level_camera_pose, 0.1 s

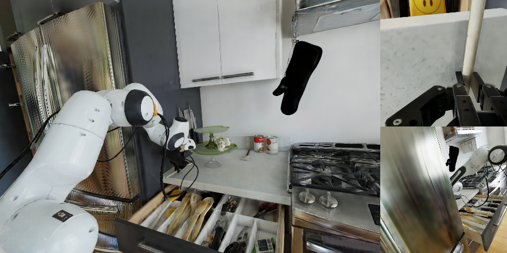R -112 433 1050, -16 92 35, -82 -33 47, 13. Camera 454, -1 17 99, 100 9 0
R472608512484592535418467547013

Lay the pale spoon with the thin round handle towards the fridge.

R472608512484592535418467547003
